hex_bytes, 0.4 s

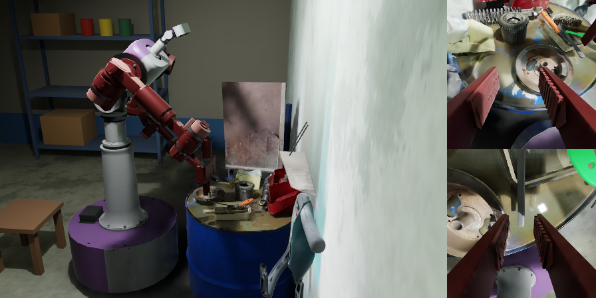R -80 827 1680, 0 100 0, -26 0 -97, 24. L -142 767 1889, 72 63 -29, -37 0 -93, 38. Camera 923, 0 34 94, 100 0 0

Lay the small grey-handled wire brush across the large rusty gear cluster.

7FE7F7918800800800C1D80080080080080080094C
